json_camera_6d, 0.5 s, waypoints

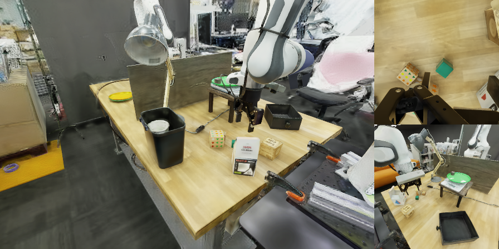R 227 4 732, 1 85 52, 36 48 -80, 76. Camera 479, -2 -87 -50
{"arm": {"position": [0.227, 0.004, 0.732], "rotation": [0.934, -0.194, 0.301, 0.358, 0.481, -0.800], "gripper": 0.076}}

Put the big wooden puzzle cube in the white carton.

{"arm": {"position": [0.133, 0.019, 0.770], "rotation": [0.999, -0.030, 0.012, 0.026, 0.496, -0.868], "gripper": 0.088}}
